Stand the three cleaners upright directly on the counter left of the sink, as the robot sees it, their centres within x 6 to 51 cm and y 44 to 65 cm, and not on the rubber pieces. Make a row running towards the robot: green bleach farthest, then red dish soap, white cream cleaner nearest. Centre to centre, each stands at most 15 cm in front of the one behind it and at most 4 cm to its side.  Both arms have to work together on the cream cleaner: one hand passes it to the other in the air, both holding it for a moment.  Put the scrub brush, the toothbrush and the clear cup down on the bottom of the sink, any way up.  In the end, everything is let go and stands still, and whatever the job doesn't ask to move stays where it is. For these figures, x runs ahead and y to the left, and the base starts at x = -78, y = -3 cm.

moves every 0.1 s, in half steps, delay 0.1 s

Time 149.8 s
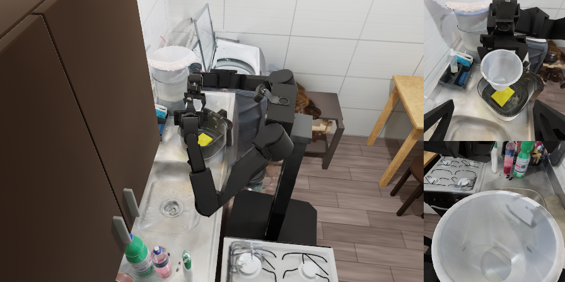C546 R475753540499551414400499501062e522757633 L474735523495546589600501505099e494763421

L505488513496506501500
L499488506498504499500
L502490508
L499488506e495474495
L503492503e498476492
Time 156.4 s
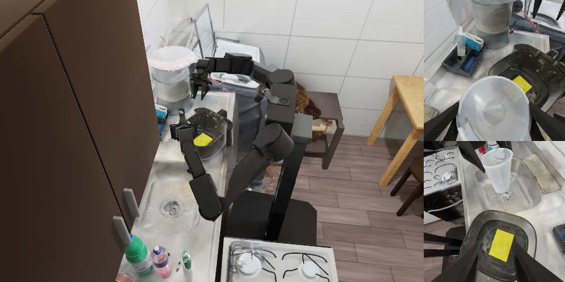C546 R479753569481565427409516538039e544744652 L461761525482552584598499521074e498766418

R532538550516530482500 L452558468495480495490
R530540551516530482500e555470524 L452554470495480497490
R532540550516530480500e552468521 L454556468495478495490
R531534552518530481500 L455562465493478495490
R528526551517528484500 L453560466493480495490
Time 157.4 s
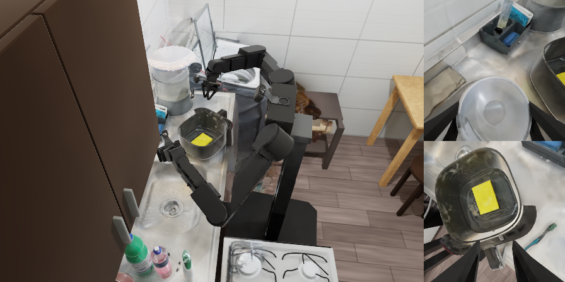C546 R489772594475589462455524586039e563736660 L439787512458559569585499552074e504774417

R528536551516530482500e520470506 L469574480495486495490
R526538551516530482500 L475576487497488495490e510532518
R528550549516530482500 L480578492497490495490e511534520
R525554546514530482500 L484578493499490494490
R526562543512528481500 L481572490499492496490
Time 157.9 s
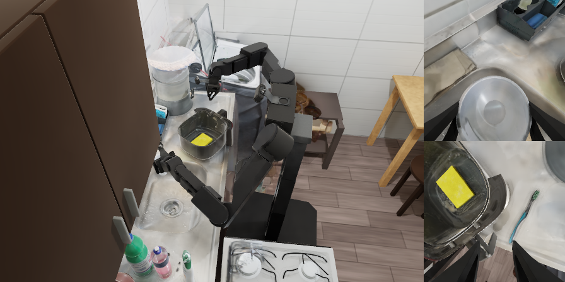C546 R493782606481596481484516597039e565733660 L431805508452562562579500561074e506780419

R526568541512528481500e494494499 L488578491499494496490
R523570538510526481500e489496496 L495586495497494495490
R515564538511524485500 L502588500499496494490
R506566536511524487500 L503584503
R510574524509520486500 L502582500
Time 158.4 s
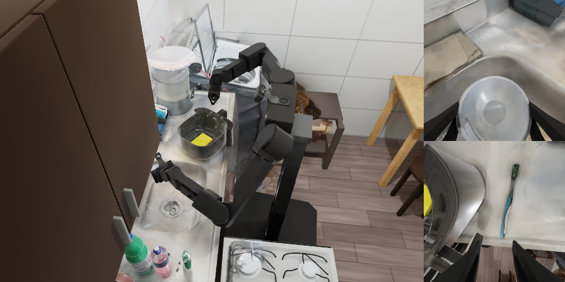C546 R497798615491599494509507599039e563734660 L428821506448561560576501565074e507784422

R509550510504510491500 L504558499497498495490
R505540513505508493500 L506552501
R502538518505512495500 L505546505
R507544513504510491500e482506494 L507554505
R508532508503506493500e485498495 L509544504
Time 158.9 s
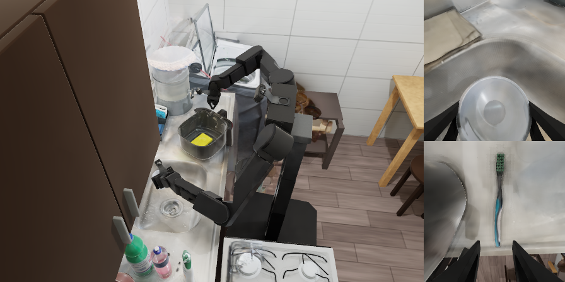C546 R498809619497600499520502598039e559738659 L427833505448562559575501566074e508787425

R501512506 L507534503
R495496505 L505526505
R497496503 L505528505
L508528506
L507526505
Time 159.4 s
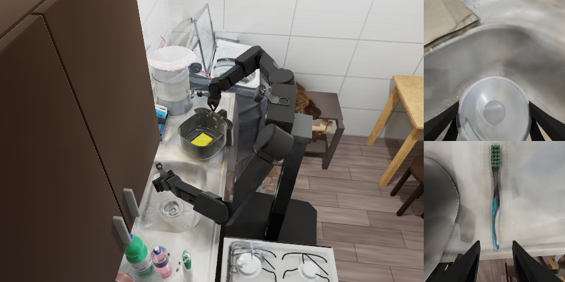C546 R499812619499600500521500598039e558738658 L427839505448562558575501566074e508789427

L509526504
L507526505e507514513
L510522506e507514511
L508514506503500497527
L500502502502500500527
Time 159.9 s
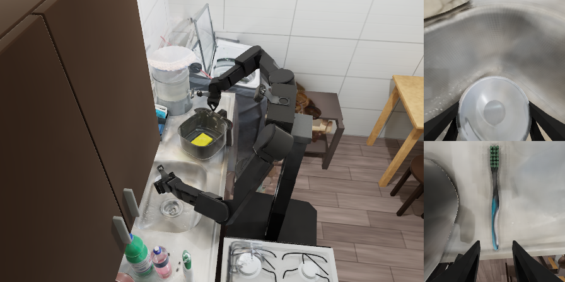C546 R499812620499600500522500598039e557737658 L429844506449563559576500565075e508791428

L498502500500498498524
L498500500500498498506
hold
hold
hold
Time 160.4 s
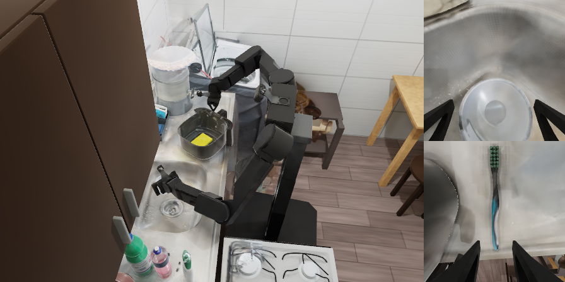C546 R499812620499600500522500598039e557738658 L428844506449563559576500565099e508791428

hold
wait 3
R500522500
R500546498
R507568496
R511574495499500494500
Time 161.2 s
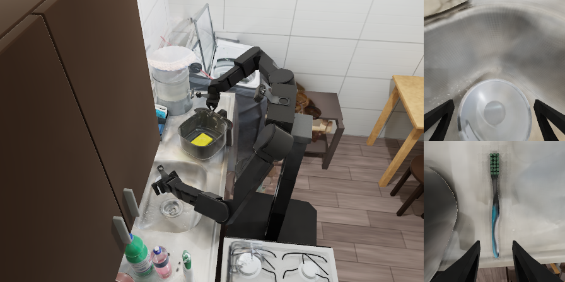C546 R497817620496600501522500598039e556739658 L428844506450563559576500565099e508791429

R510558500
R508542500
R508532500
R510528498
R510520498499502496461
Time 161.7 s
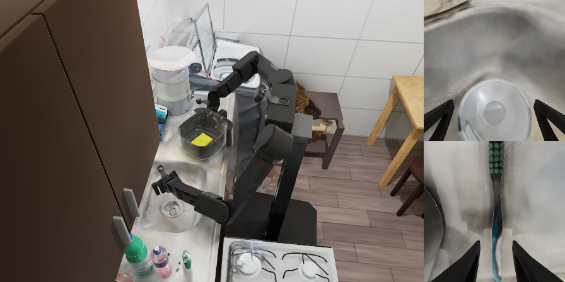C546 R497827619498600500522500598039e554745656 L428844506450563559576500565099e508791429

R510510498499500496461
R506506499500500498476
R506506501500500498490
R508506500500500498490
R508506500500500498490
R508480500
R508454500
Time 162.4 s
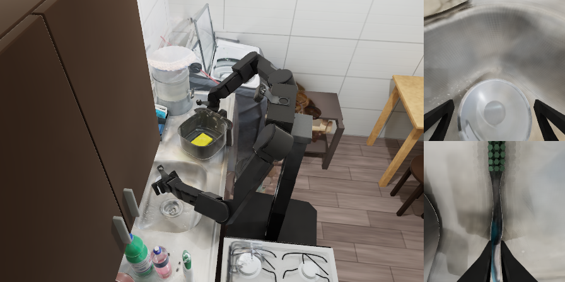C546 R498829619499600500523500597011e554745656 L428844506450563559576500565099e508791429

R500434502
R493420504501498506490
R495446505e521482510
R497472503e516496507
R502492502
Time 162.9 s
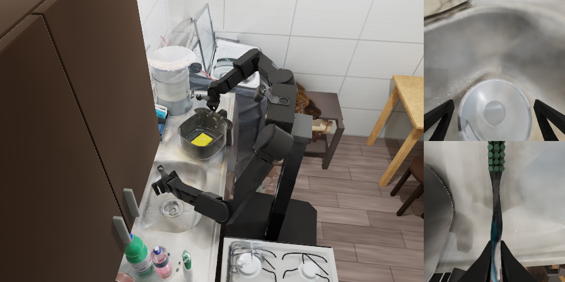C546 R498818619501600501522499598011e555741657 L428844506450563559576500565099e508791429

R505492503
R505490503
R503492503
R498494502
R496494501
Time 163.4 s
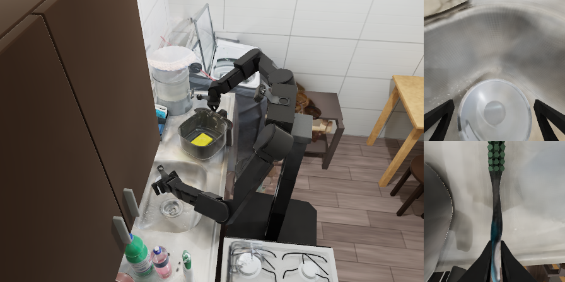C546 R499818619500600500522500598011e556741658 L428844506450563559576500565099e508791428

R498496500
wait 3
R496472493497496505490 L510478491
R491448488496492509490 L518454479
R486428485495488515490 L523430482
R481422482496488517490 L516424470
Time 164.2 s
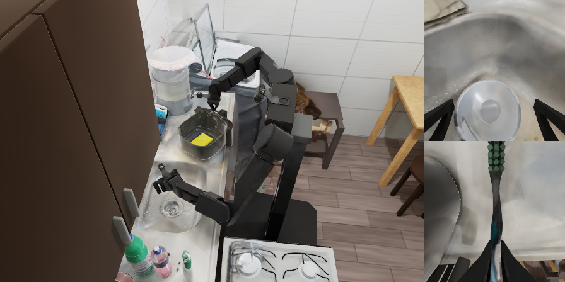C546 R498812618496600499519502598011e558739658 L431840506451564559575498566099e510791427

R487424478495488513490 L509420477
R484426477495486513490 L510420490
R482426477495486515490 L507420496501504504500
R484426477495488515490 L501416496501502506500
R483430469494486518490 L494410493499502506500
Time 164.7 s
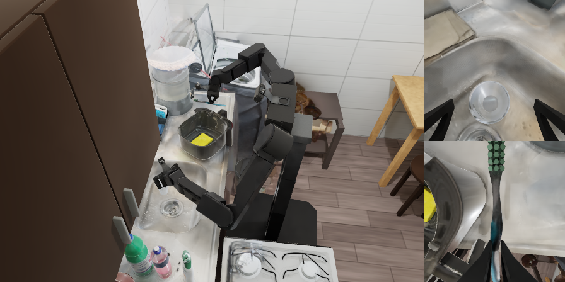C546 R494795613485599493507508599011e562733660 L433824503451564559575497566099e511787420

R479432464494484520490 L497408495499502506500
R478438458494484520490 L497410495502502508500e497480486
R477442452492484520490 L501412496503504505500e499484488
R474448442492482520490 L503414497505504505500
R472454433493480522490e470490493 L502410500508506508500
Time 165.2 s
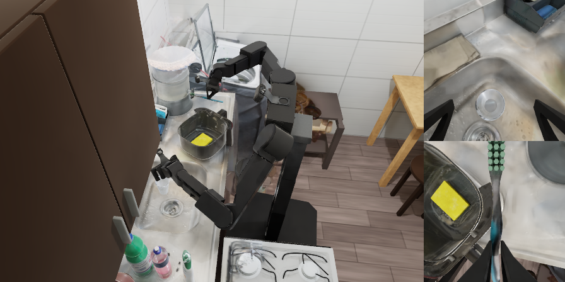C546 R490780605470594486494513599011e563731660 L433807503452563561576496565099e510783418

R470460423493478522490 L508414500512508507460
R473466426494478520490 L510416498514508507460
R472474424492478520490 L515420503518512508465
R472472424492478520490 L517418504523514509486
R474476424492480520490 L519426504527514508500
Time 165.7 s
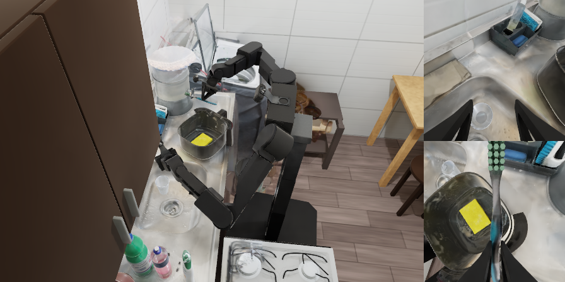C546 R483771589455585474475516596011e556731658 L436789506457551574582488556051e510781416

R474480422492480520490 L522432505528516508500
R476482421492478518490 L524446505528516506500
R474480424492480518490e449530477 L521458503528516504500
R473480426492482520490e449532475 L521468503527516502500
R474482422492480518490 L515470505529514501500
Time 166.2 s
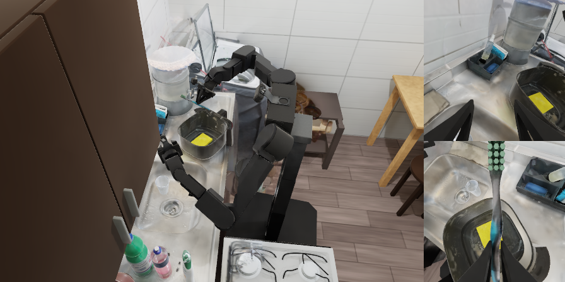C546 R476764573445574461457515589011e546734654 L443772511469525592591479537050e511781415

R473480426494482518490 L518468506529514501500
R471478427492482518490 L520468514531516501500
R467478430492482520490 L522466517531518501500e500528527
R466482434492484518490 L520468514531516501500e497528531
R468484431491484516490e453530464 L520466514533516501500
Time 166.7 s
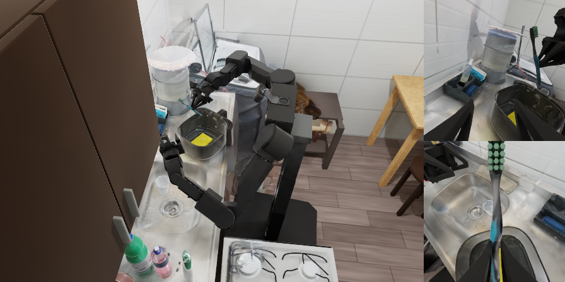C546 R471758555439559447440510579011e535738648 L449762514484497599596475515050e511785419

R465484430492484518490e452532462 L520468514531516501500
R467482428490484517490 L518466514531516501500
R466480432492484518490 L520462514533518501500
R467482436494486518490 L518460516531518503500
R467488438493488514490 L517456521531516503500
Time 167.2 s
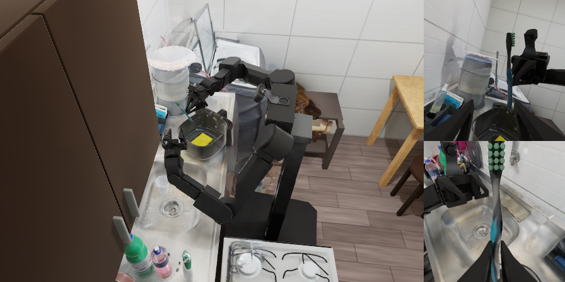C546 R464751539439543434427502569011e526743640 L455753517500468595597476491050e509791427

R478496460496492507490 L513456532523512503500
R486506485 L514462542515510501500
R493508496 L511474528509506502500
R493508497 L511478528
R495508497 L507480531
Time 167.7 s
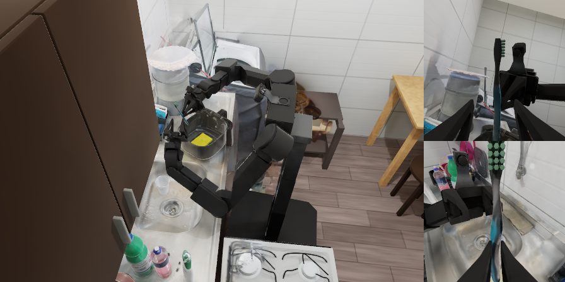C546 R462749533440538430424500565011e521744636 L457745523507453588596479481050e505794436

R493508497 L512474534
R497506497 L516476525
R499504496 L515482521
R501500494 L513486520
R501500496 L513482522
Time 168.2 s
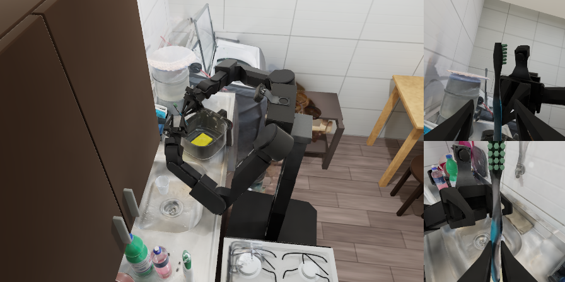C546 R461749533439538430425500566011e521744636 L457742529507453588596478481050e504794440

L515482519
L514482517
L514484517
L512484518
L513488511500502502460
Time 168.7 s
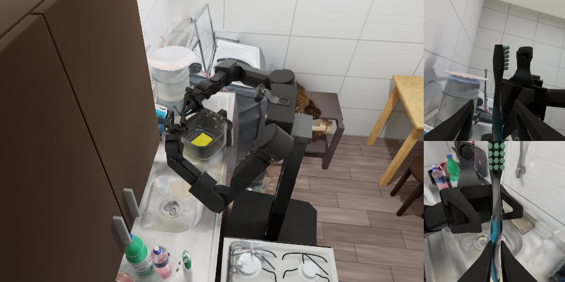C546 R461750533440538430424500565011e521744636 L457740532507453588596478481050e503795443

L512490507500502502460
L513492505499504504465
L509496504499502502485
L507496504499502502487
L507494504500502502487
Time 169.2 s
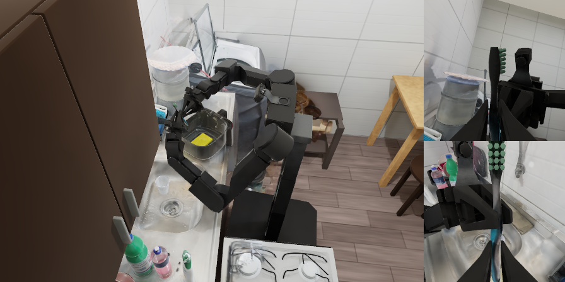C546 R461750533439538430425500566011e521744636 L458739533507453588596478481014e502794443

L507494503500502502487
L507496504
L507496504
L507496504
L507496504
L507496504
L507496503
L507496504
L507496503
L507496503
L507496504
L507496504
L507496503
L507496503
R500498498500500500535 L507496504
R500500498500500500535 L507496503
R502498500500500500528 L504496501
R500498500500500500508 L497496495
L495498495
L497498497
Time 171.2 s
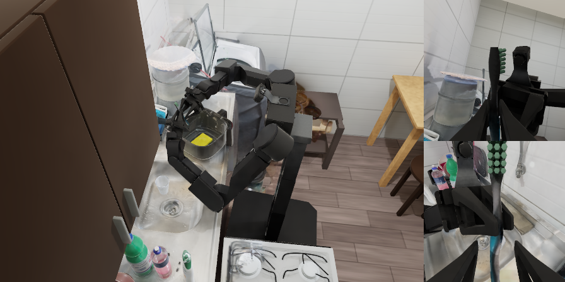C546 R461750532440538430424500565044e521744636 L459739534509453588596479479014e502794443

L498500498
R515490521 L494502473
R528482543502502498500 L492502446498498498490
R520492569503512495513 L482516430489492496490
R504496581503520495513 L478532423482490494490
R489514570504522491507 L481544435475488491490
R480526564506524488500 L479552443469486489490
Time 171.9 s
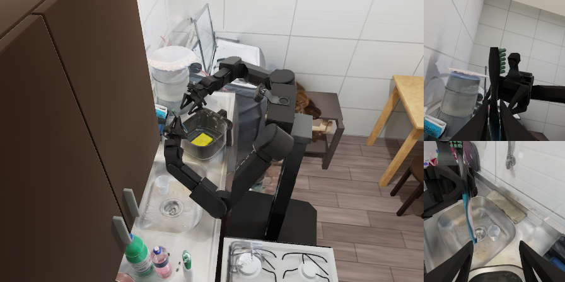C546 R463751544436543437430502572056e528743642 L457742522505459591595475483014e505790432

R474534564506526488500 L482556447466486487490
R471536568506528488500e519514510 L482558451464486488490
R469544571507528486500e517514510 L486562456462486488490
R467542569505528485500 L484562457462486488490
R464532574507528488500 L486564456462486488490
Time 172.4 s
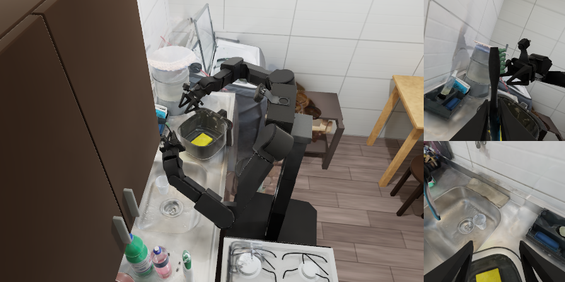C546 R458760556430553452447506584056e531745644 L451755510490487599593463505014e511783417

R462532576507530488500 L484564457464486486490
R464536576507530488500 L486564456464488486490
R466536574507528488500 L486564456462488486490
R466538576507528488500 L484564457462486486490
R464536576507530488500 L485562454464486488490e513478478
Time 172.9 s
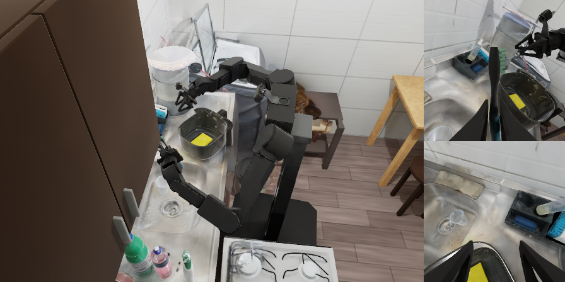C546 R450769571428563471467506594056e531745644 L445771500478521595586458529014e515775408

R466538576507530486500 L486560456464486488490e510482483
R467536569507528488500e495508495 L485560454464486486490
R466534565506528488500e491512490 L485556452464486486490
R466540555501526487500 L481556453464486488490
R462540556502528489500 L481552455465488490490
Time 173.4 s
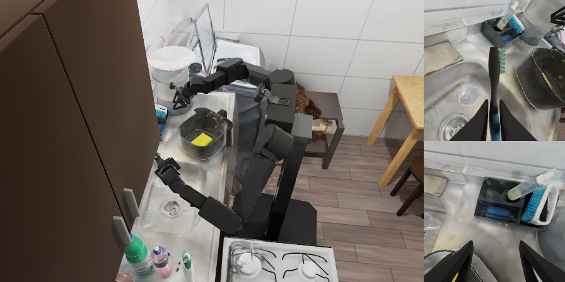C546 R442780587431572492491502600056e529747643 L441787490471553580576461553014e516770404

R461538560504530491500 L479554452464486488490
R462544556502530491500 L476556448464484486490
R461548552502532491500 L475558446464484486490
R458550551501532494500 L476558448466484487490
R458550549501532494500 L476560450468484487490
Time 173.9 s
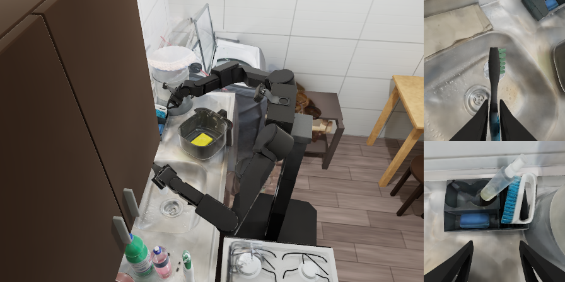C546 R433789600437577510517501599056e524749637 L436801479470578555565474571014e513767405

R460548548499532494500 L480564457470486486490
R459544546500532498500 L481564461473486488490
R476526530500520498500 L485570473476488487490
R491510514498508499500 L486572476476490487490
R499494513 L488574476479490488490
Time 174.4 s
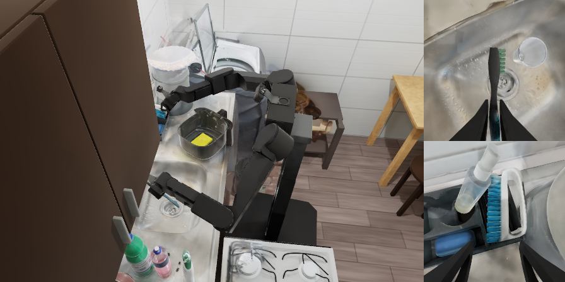C546 R425800607443579523537500593056e517754630 L432816468473592529554490583014e509768408

R500494508 L489574480484490491490
R499496506 L492578481486492491490
R499494506 L494580483488494492490
R500496508 L497582486492494494490
R499498506 L501584487494494493490
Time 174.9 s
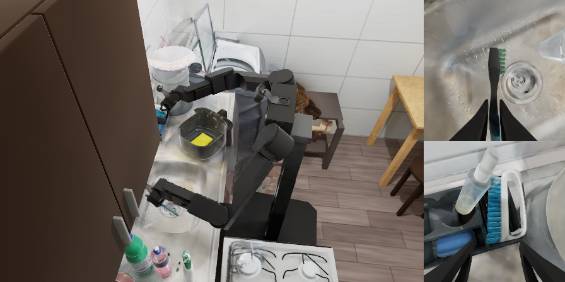C546 R425799607442578523537500593056e517754630 L429833464476596515549499587014e505772414

R499498504 L506590488494496493490
R501498504 L511592493496498493490
L511562493496498493490
L510554491497498495490
L505552493
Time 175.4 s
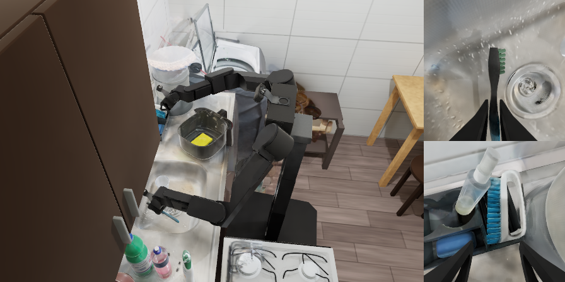C546 R425799608442578523537500593056e517754630 L428848463477596513548500588014e504777419

L511558495499498494490
L516548496499498494490
L511538495
L509534494
L510536498
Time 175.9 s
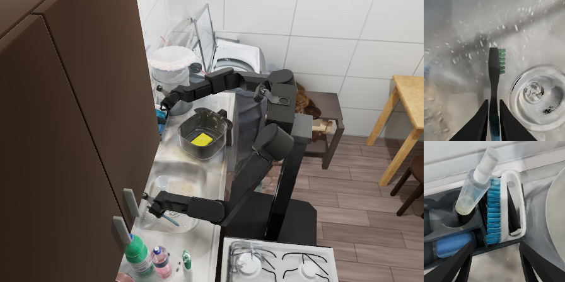C546 R425799608442578523537500593056e517754630 L428855463477596513548500588014e503779422

L510532498
L512530497
L509530496
L512532497
L512528497
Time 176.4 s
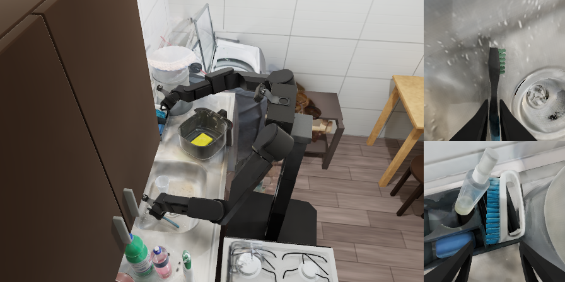C546 R425799608442578523537500593056e517754630 L428860463477596513548500588014e502780423

L512520497497500497530
L509516496497500497530
L510514498499500496524
L508514500499498496506e506512507
L508512500e506512507
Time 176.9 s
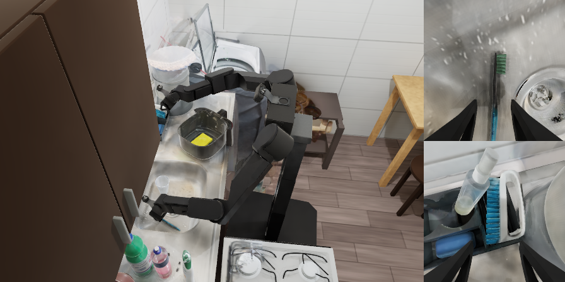C546 R425799608442578523537500593056e517754630 L428862462477597512548500588042e502781424

L509510504
L503502495
L501498494
L499498496
L499498496
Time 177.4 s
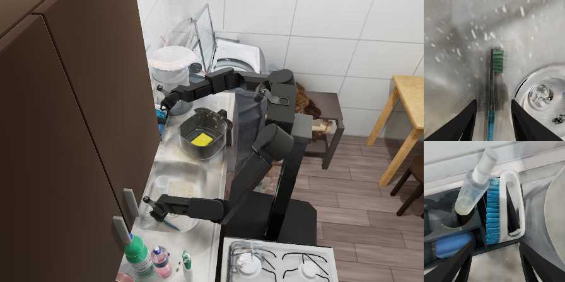C546 R425799608442578523537500593056e517754630 L430863463478597512548500588043e503782425

hold
hold
hold
R483514508
R468530513500504500500
R464550521499508496500
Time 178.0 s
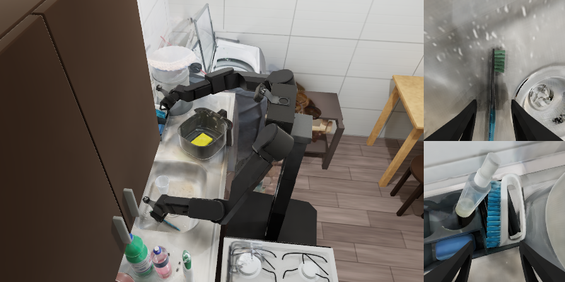C546 R423799610441577523537500593056e517754629 L430863462478597512547499588043e503782425

R460562503
R469552499
R481538504499506496500
R486528503
R486524493
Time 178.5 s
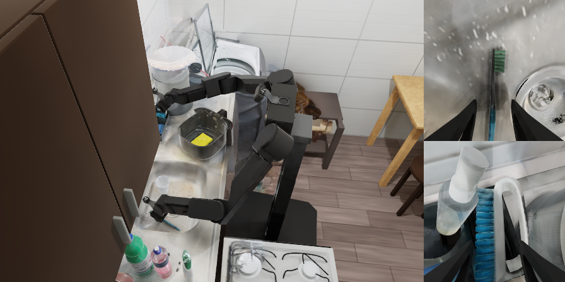C546 R415809615443578526540499592056e513757623 L430863462478597512547500588043e503782425

R493518485498498498460
R496512484498498498460
R499508486498500498460
R499506486498500498474
R498506484498498498475
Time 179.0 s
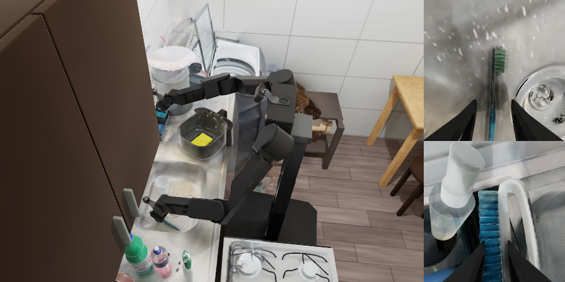C546 R414811615443578526540499592026e512757622 L430863462478597512547500588043e503782425

R498506484498498498475
R498496484494498491490
R501484485492498481490
R509472488494500483490
R519466492497500486490
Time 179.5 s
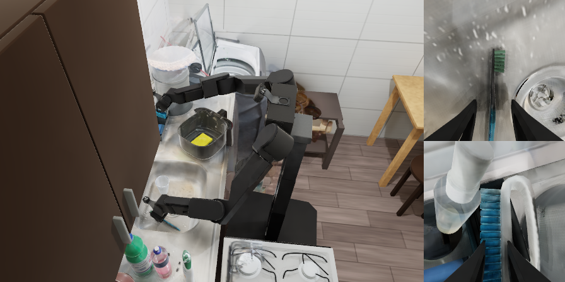C546 R415811613450584521540501592025e511756621 L430863462478597512547500588043e503782425

R536466486
R546464479
R535474490503496505490e526506533
R529472483504494507490e525508527
R538468471502498508490
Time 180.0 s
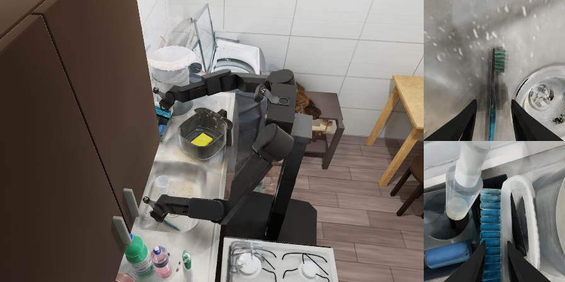C546 R423806609454586521541500591025e514753625 L430863462478597512547500588043e503782425

R534446470506494515490
R528442471507494515490
R517460484504496509490
R505478493503494505490
R500484508
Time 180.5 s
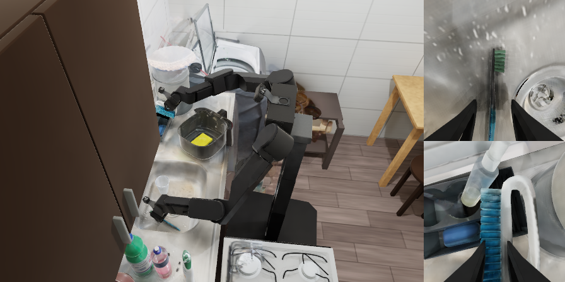C546 R430799602448583522541501591025e517754628 L430863462478597512547500588043e503782425

R501486512
R501486512
R501486512
R498486509
R497488503
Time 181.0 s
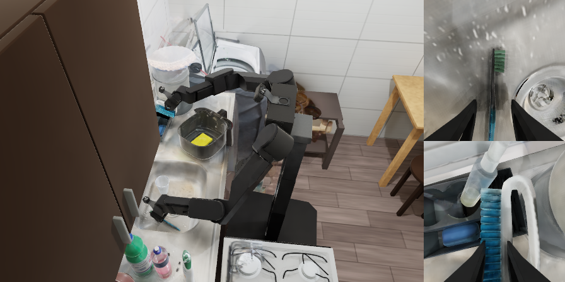C546 R430798603448582522540501592025e517754629 L430863462478597512547500588043e503783425

R498492498
hold
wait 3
R503478487500488500490 L504472499
R506456472500476500490 L505446497
R510438463500468502490 L502424500
